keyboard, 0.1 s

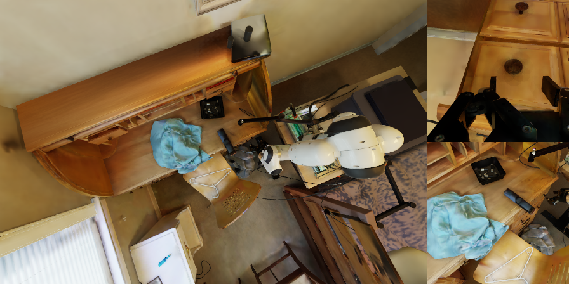R 338 1117 168, -13 75 65, -91 17 -37, 64. Camera 1063, 0 99 15, 100 0 0

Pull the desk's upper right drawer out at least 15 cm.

> f4 w4 x1
